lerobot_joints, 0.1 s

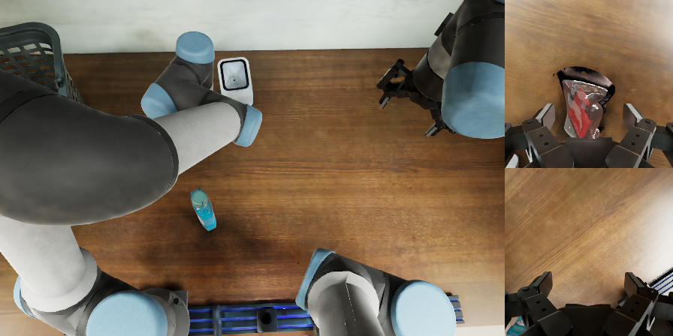R joints -203 -117 115 -89 -90 17, 332 -246 340, 1 -1 -100, -64 -77 0, 85. L joints -207 -70 119 -130 -89 137, 470 165 39, -14 10 -99, -27 96 13, 80. Camera 19 57 894, 37 -4 -93, -4 -100 2
{"right_j1.pos": -203.1, "right_j2.pos": -116.8, "right_j3.pos": 115.1, "right_j4.pos": -89.0, "right_j5.pos": -90.2, "right_j6.pos": 16.8, "right_grip.pos": 100, "left_j1.pos": -207.0, "left_j2.pos": -70.0, "left_j3.pos": 119.4, "left_j4.pos": -129.7, "left_j5.pos": -88.8, "left_j6.pos": 137.0, "left_grip.pos": 94}

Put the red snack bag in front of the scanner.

{"right_j1.pos": -203.1, "right_j2.pos": -116.8, "right_j3.pos": 115.1, "right_j4.pos": -89.0, "right_j5.pos": -90.2, "right_j6.pos": 16.8, "right_grip.pos": 100, "left_j1.pos": -206.9, "left_j2.pos": -72.1, "left_j3.pos": 118.8, "left_j4.pos": -127.6, "left_j5.pos": -89.0, "left_j6.pos": 137.1, "left_grip.pos": 100}
